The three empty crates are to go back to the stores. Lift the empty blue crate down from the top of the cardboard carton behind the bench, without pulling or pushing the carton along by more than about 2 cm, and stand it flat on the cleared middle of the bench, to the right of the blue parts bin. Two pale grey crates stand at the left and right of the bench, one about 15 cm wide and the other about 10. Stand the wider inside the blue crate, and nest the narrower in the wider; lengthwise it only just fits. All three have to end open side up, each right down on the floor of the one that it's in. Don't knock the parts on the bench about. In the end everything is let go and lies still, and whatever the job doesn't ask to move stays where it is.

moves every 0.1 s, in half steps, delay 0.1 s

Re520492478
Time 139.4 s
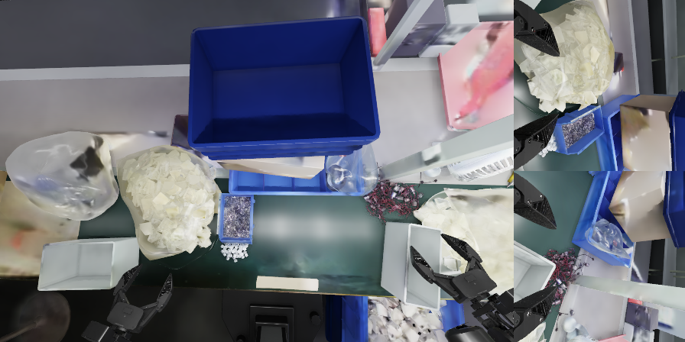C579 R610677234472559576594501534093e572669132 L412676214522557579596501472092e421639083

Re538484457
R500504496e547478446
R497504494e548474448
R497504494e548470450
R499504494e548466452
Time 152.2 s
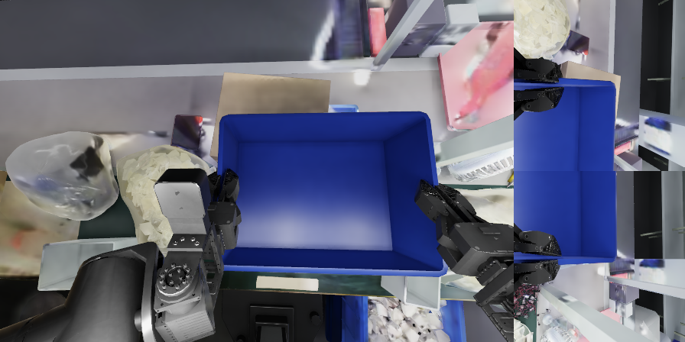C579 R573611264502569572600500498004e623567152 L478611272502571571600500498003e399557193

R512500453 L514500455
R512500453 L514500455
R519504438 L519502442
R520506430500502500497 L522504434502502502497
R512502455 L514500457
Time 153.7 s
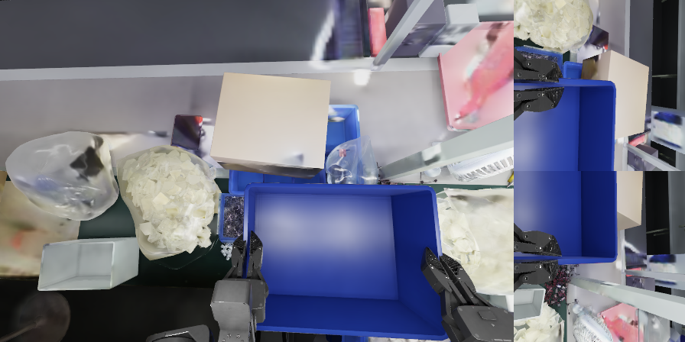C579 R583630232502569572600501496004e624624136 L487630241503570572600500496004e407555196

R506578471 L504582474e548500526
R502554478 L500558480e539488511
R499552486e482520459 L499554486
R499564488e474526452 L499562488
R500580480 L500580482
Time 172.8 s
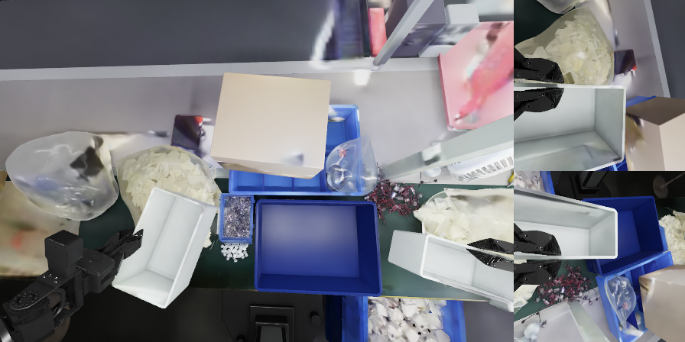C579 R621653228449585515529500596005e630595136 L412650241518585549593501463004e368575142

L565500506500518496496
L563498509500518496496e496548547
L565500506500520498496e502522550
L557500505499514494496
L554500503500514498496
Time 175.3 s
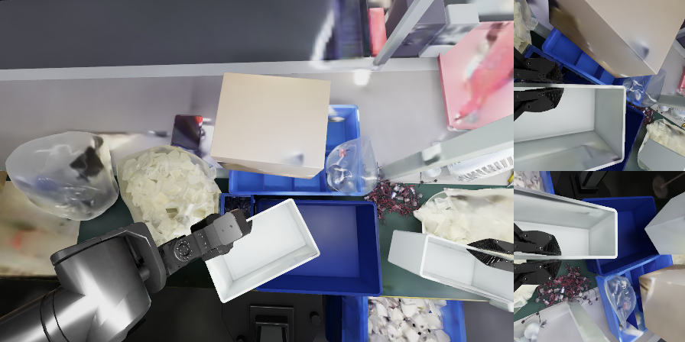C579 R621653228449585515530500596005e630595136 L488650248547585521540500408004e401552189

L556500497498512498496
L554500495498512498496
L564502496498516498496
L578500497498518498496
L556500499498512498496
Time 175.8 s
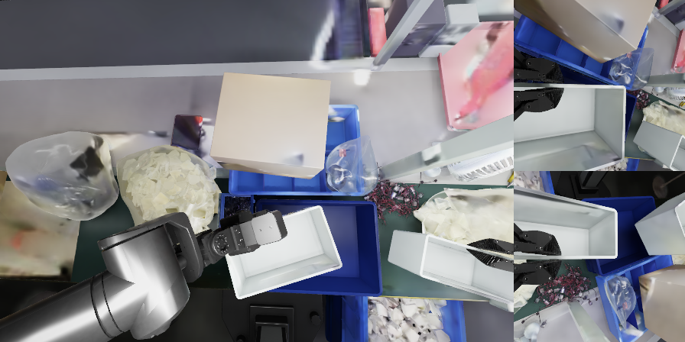C579 R621653228449585515530500596005e630595136 L504650247550585514526500404004e412552197

L554500499500512498496
L562500499500514500496
L576498495498518498496
L556498497498512498496
L554500499498510498496
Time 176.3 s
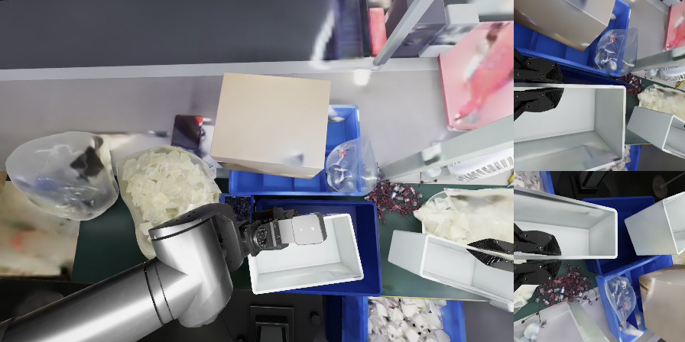C579 R621653228449585515530500596005e630595136 L519650246552585507512500401004e426553202

L564502498498514500496e542528526
L576500497498518498496e551536530
L558498495498512496496
L542524496498508498496
L536550499498508500496
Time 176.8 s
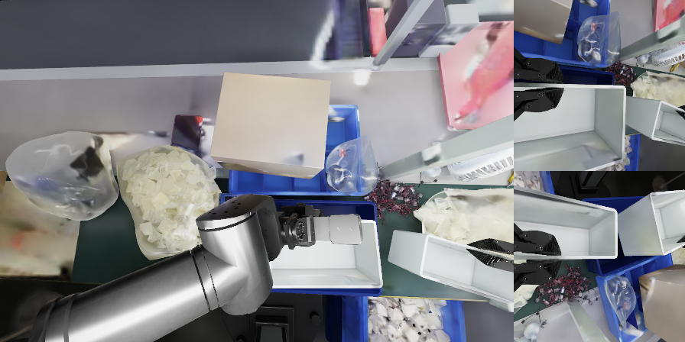C579 R621653228449585515530500596005e630595136 L534651246552585500500501400004e436558208

L538566497496508500496e527564534
L520572498e509570533
L510572497
L501574494
L498556496
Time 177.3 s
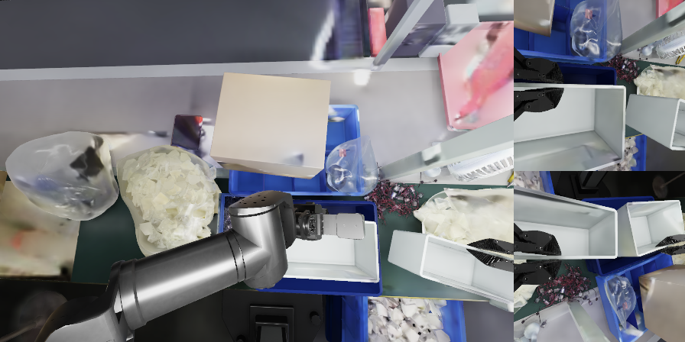C579 R621653228449585515530500596005e630595136 L540667246552585498495501400004e441570214

L496558498e491554517
L498566502e489566517
L498576496
L499556492
L498548498
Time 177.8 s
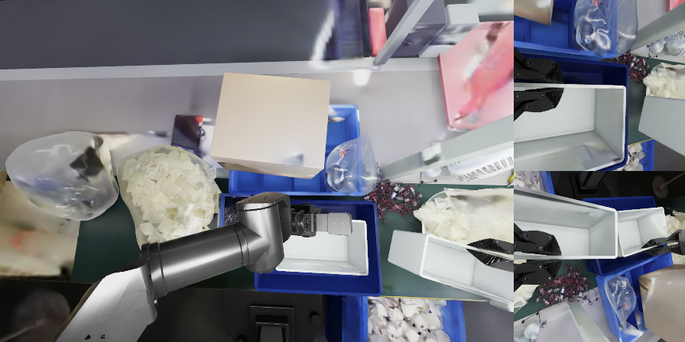C579 R621653228449585515530500596005e630595136 L540682246552585497495500400004e441583217

L498546500e495548506
L496546498e490552505
L499536494
L504524496
L500522498
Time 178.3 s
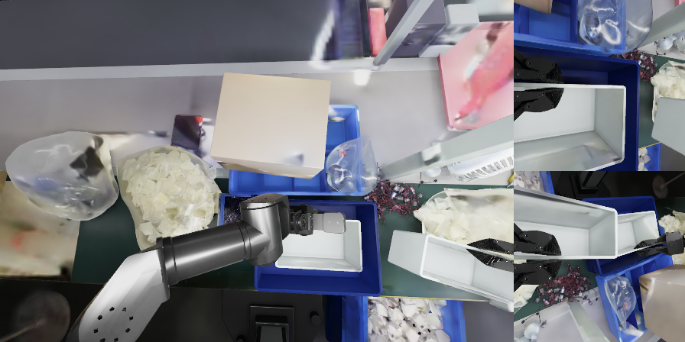C579 R621653228449585515530500596005e630595136 L540692246552585497495500400004e441592218

L498520498
L496518496e490528501
L496514498e488530501
L501510494
L502510496
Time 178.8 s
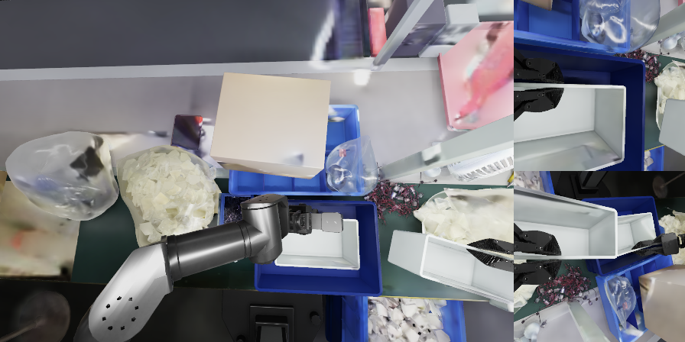C579 R621653228449585515530500596005e630595136 L540696246552586498495500400004e440597218

L500512498
L498510496
L497506494e492514499
L498504496e492514499
L499502494
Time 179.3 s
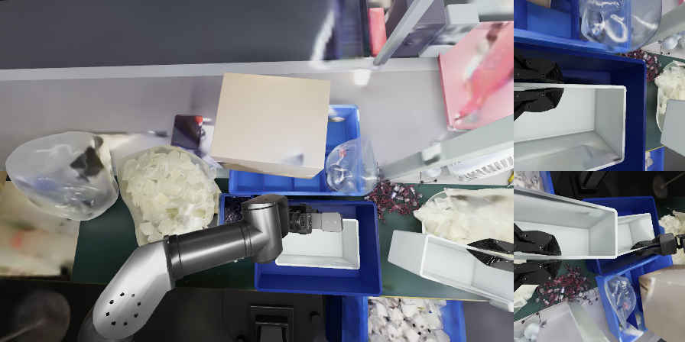C579 R621653228449585515530500596005e630595136 L540697246552585498495501400004e440599218

L498502496
L496502496
L498502498
hold
hold
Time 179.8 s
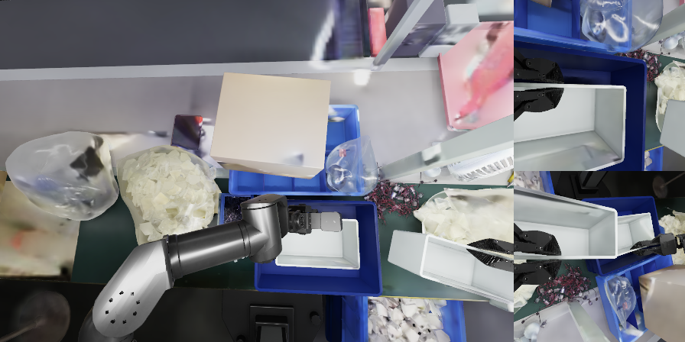C579 R621653228449585515530500596005e630595136 L540697246552585497495500400004e440600218

hold
R470500503500498500496 L500502498500500500520
R440500505500496500496 L500502498500500500520
R424498507500492500496 L498502500500500500517
R426494508502492500496 L488476501500500500507
R429494510502492500496 L482446500
R425494511502490500496 L484424503e466470499
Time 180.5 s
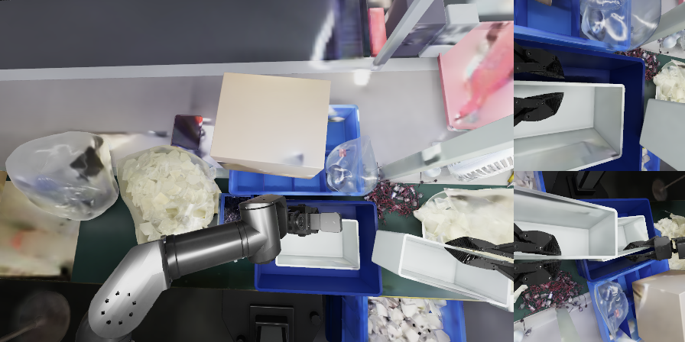C579 R607654229449585513527501596005e630595136 L539694245553585496496498400023e438599218

R452494506502494500496 L492450503e476488498
R452494506502494500496 L474468496502500496500
R445496509502496500496 L445476489500500496500
R424494509502492500496 L427472494502498496500
R450494506502494500496 L456482498
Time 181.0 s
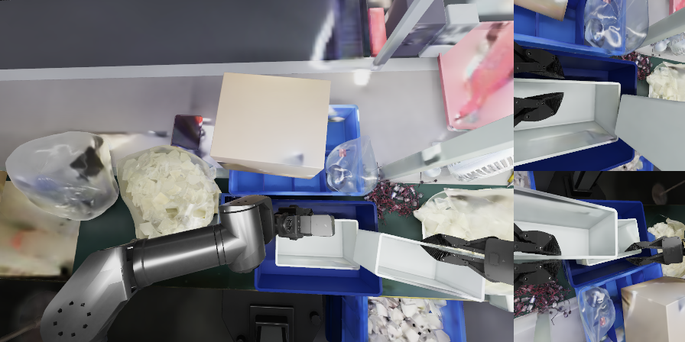C579 R593654231448585511523501597005e630595138 L531683244555583497496499400023e427594217

R453494508502494500496 L453488494500500498500
R445496511502494500496 L441486489500500496500
R424494509502490502496 L423484495502498496500
R452494506502494500496 L449492494
R452494506502494500496 L449492492500500496500
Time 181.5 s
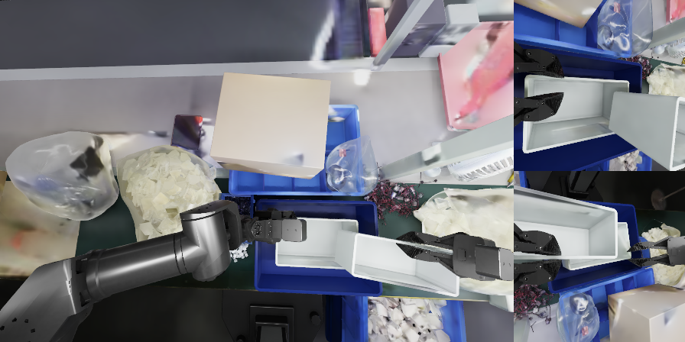C579 R579654232447585509518501598005e630595143 L518679242558582498496500400023e411592212

R441494509 L439486489
R424494509502492500496 L423486493500498496500
R452494506502492500496 L451490494
R453494508502494500496 L449492492500498498500
R443496509500496500496 L441486489500500496500
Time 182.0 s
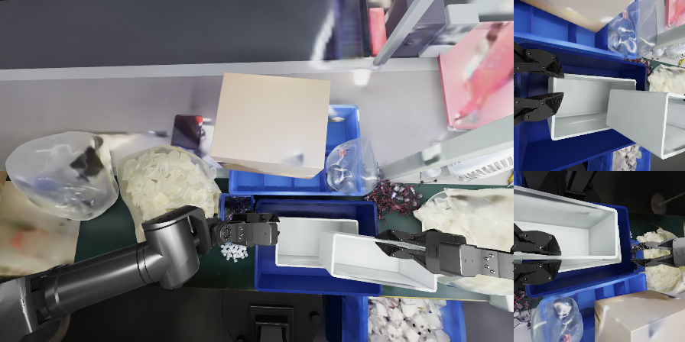C579 R566654233447585507514501599005e629594150 L505675240561579497496499400023e397591204

R424494509502490500496 L425484492499498494500
R452494506502492500496 L451492494
R453494508 L451492492
R443494509502496500496 L441486489502500496500
R428492506502490500496 L429484494
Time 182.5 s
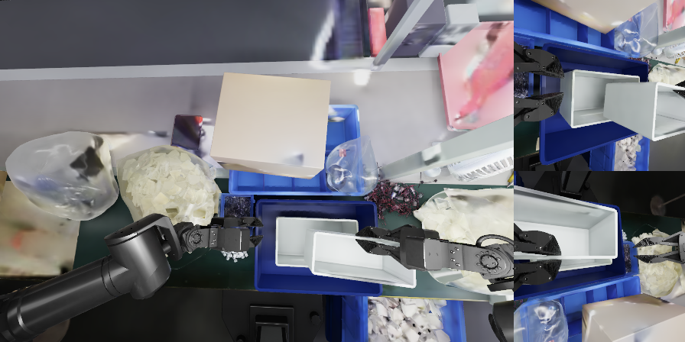C579 R553654235447585505511501599005e628594159 L491672238564577497496500400023e386591195

R452494506502494500496 L449492492
R463494509502496500496 L463492493500500496500
R464494507 L465492493
R462494507502496502496 L462494497
R470494507 L472494496500498498500
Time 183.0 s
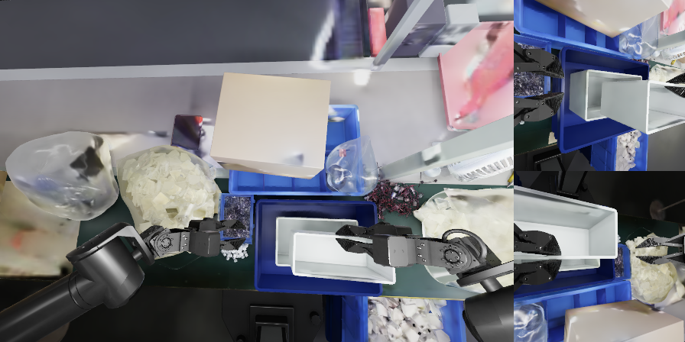C579 R541654235447585503507501600005e625594168 L479669236566575497496500400023e377592184

R476496506502496500496e492486519 L478496498
R480496506e493486515 L480498496
R486496505 L484498497
R488496505 L488498497
R488496503 L490500499
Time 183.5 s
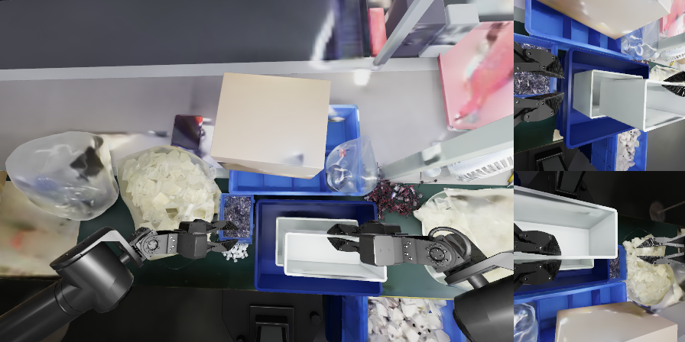C579 R536654236447585502506501600005e623592171 L474668236567574498497500400023e374592179

R488496503 L490500499500500498500
R488496505 L488500499
R488494505502496500496 L486502499
R492494505 L492502499
R496494504
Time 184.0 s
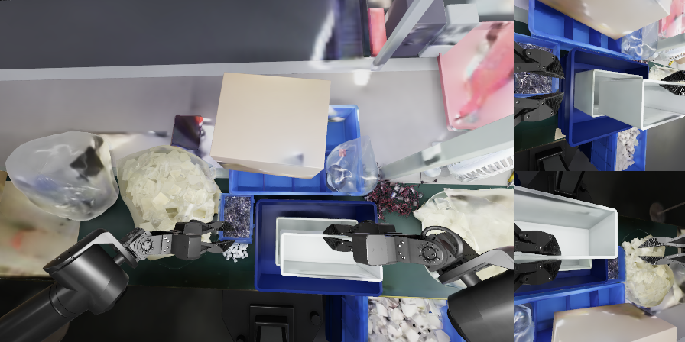C579 R534654236447585501505501600005e622592173 L472667235568574497497500400023e373593177

R499496506
R498496504
R498496504
R500496504
R500496504
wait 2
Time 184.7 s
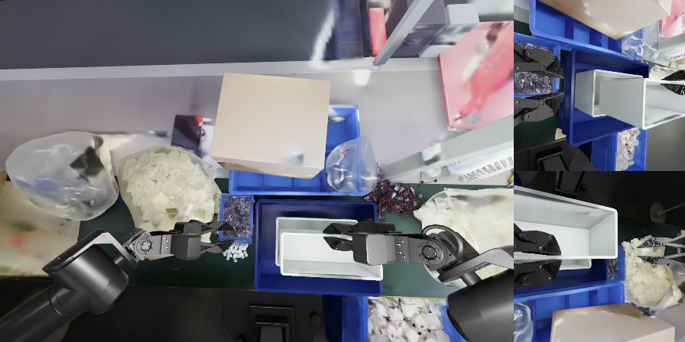C579 R534654237447585502504501600005e622592174 L472667235567574497497500400023e373593177

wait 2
R500508496
R499516492
R499530492
R501538494
R502554496
R502566496
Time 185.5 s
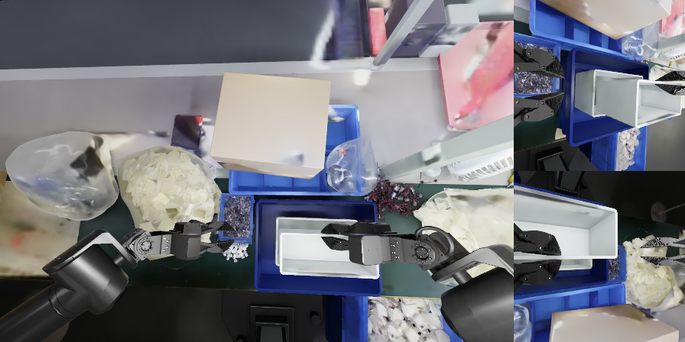C579 R533659236447585502503499600005e622593173 L472667235567574497497500400023e373593177

R503578494
R503582494
R501570494
R501570492
R499570494
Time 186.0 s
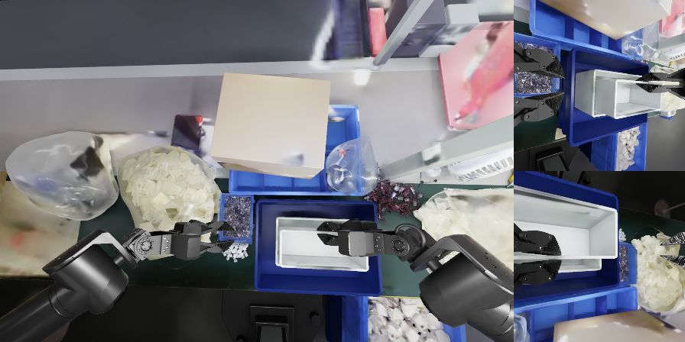C579 R533675237447585503504499600005e622599174 L472667235567574497497500400023e373593177

R501568492
R499556492
R499546492
R499540494
R499534494
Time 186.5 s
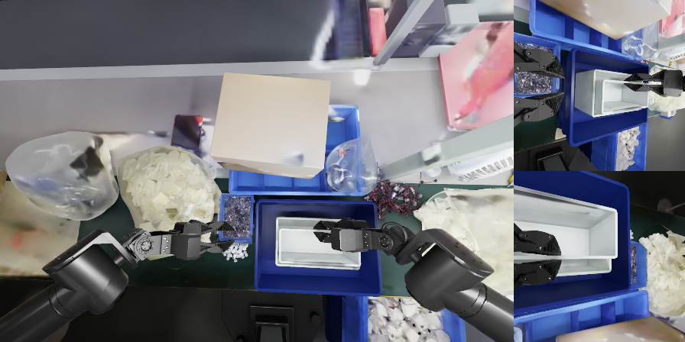C579 R534688236447585502504500600005e621603175 L472667235567574497497500400023e373593177

R499526494
R499520494
R499518494
R499516494
R499516494
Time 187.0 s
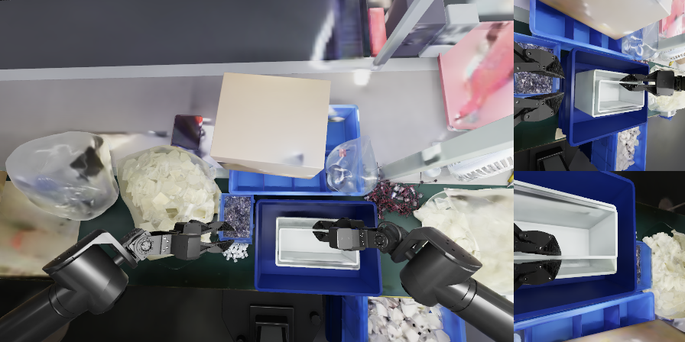C579 R534692236447585502504500600005e620605176 L472667235567574497497500400023e373593177

R500516496
R497514494
R499514494
R497510494
R500506496
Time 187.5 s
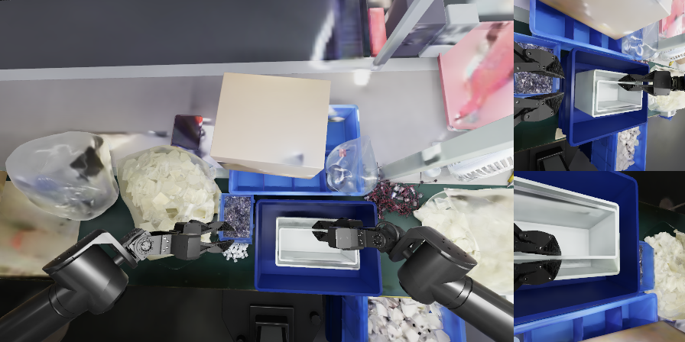C579 R534695236447585502504500600005e620605176 L472667235567574497497500400023e373593177

R498504496
R500504496
R499504494
R499504494
R500502496
R500502498
hold
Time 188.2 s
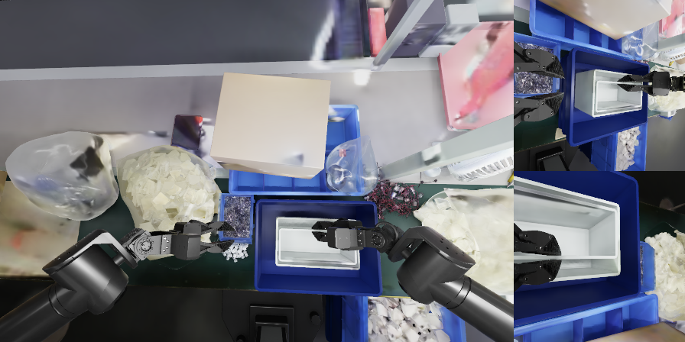C579 R534695236447585502504500600005e620606176 L472667235567574497497500400023e373593177

hold
R500500498500502500514
R500500498500502500511
R502502500498500500509
R504504502
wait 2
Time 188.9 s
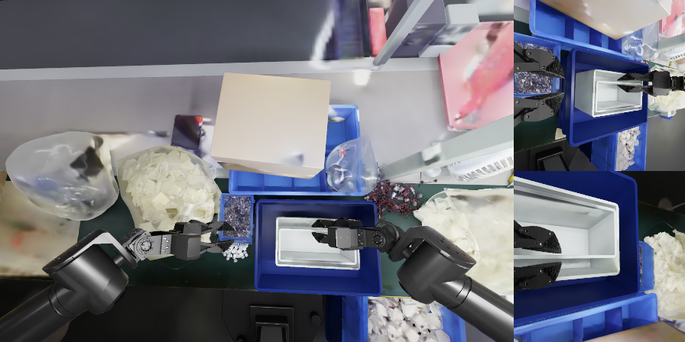C579 R533695236447585502504501600015e620605176 L472667235567574497497500400023e373593177

hold
R500452498
R502404500
R513372509504500502536
R527374508504500502535
R523426506504502500527
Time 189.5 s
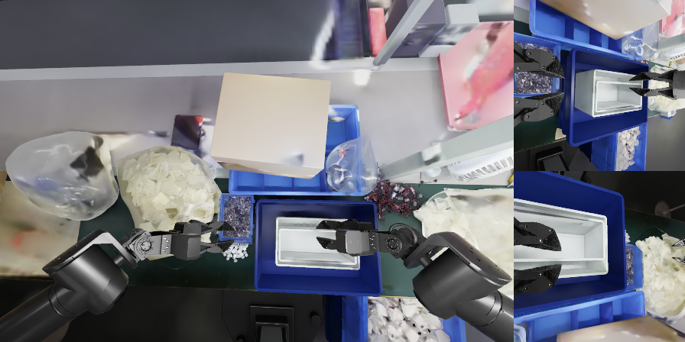C579 R535678235447585500504502600031e622600173 L472667235567574497497500400023e373593177

R507472507504500500511
hold
hold
hold
hold
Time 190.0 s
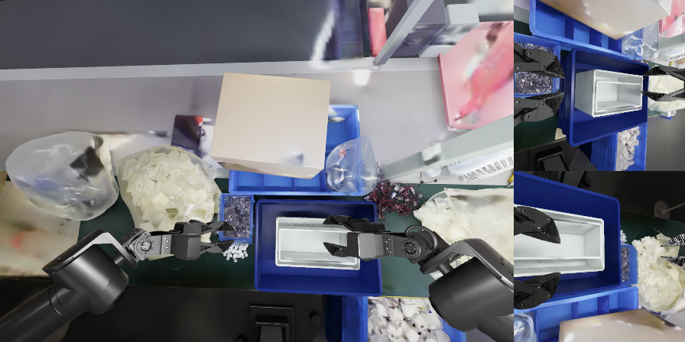C579 R537672235447585502504500600050e623597171 L472667235567574497497500400023e373593177

hold
hold
hold
hold
hold
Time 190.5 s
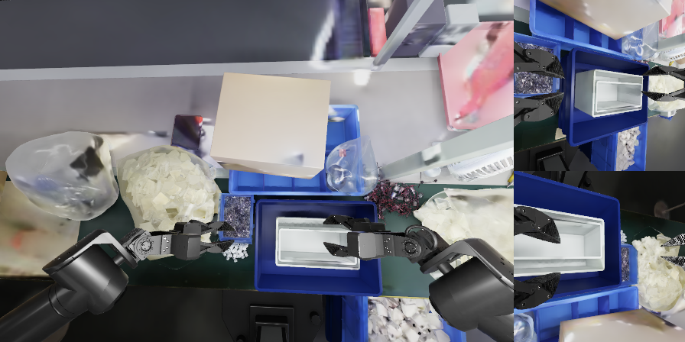C579 R537672236447585502504500600050e623597171 L472667235567574497497500400023e373593177

hold
hold
hold
hold
hold
